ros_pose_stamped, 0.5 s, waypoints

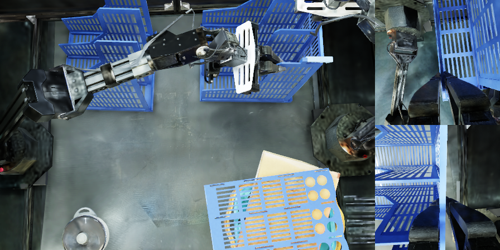R 248 -322 280, 25 -3 -97, -6 -100 1, 2. L 132 -230 274, -4 -82 -58, 100 -6 2, 1. Camera -156 -14 1044, 21 0 -98, -4 -100 0
right_pose: {position: {x: 0.2476, y: -0.3225, z: 0.2801}, orientation: {x: 0.991, y: -0.029, z: 0.127, w: 0.010}}
right_gripper: {position: 0.0019}
left_pose: {position: {x: 0.1320, y: -0.2297, z: 0.2739}, orientation: {x: 0.650, y: 0.605, z: -0.329, w: 0.322}}
left_gripper: {position: 0.0012}

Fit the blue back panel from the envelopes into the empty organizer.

right_pose: {position: {x: 0.2457, y: -0.3184, z: 0.2881}, orientation: {x: 0.993, y: -0.020, z: 0.119, w: -0.002}}
right_gripper: {position: 0.0222}
left_pose: {position: {x: 0.1322, y: -0.2237, z: 0.2799}, orientation: {x: 0.656, y: 0.600, z: -0.333, w: 0.316}}
left_gripper: {position: 0.0284}
